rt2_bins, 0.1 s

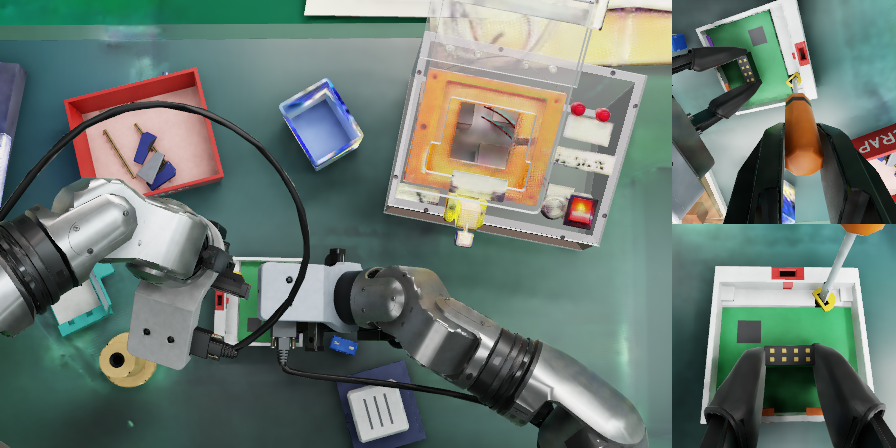R 219 35 24, 2 73 -68, 100 -3 0, 26. L 244 83 108, -3 -10 -99, 31 95 -10, 17. Camera 169 -15 859, 15 -2 -99, -1 -100 1

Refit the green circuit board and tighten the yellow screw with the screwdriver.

0 128 128 128 128 128 128 255 127 130 134 129 128 130 255
